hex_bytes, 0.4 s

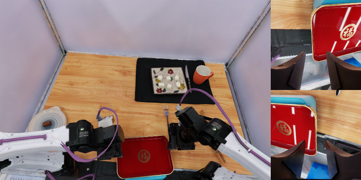R 185 720 202, -29 93 21, 96 29 6, 46. L -63 720 167, 29 94 20, 95 -31 8, 47. Camera 847, 2 83 56, 100 -3 0

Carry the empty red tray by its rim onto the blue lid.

8758816997FF80A8022628697896957EF80C7F9249
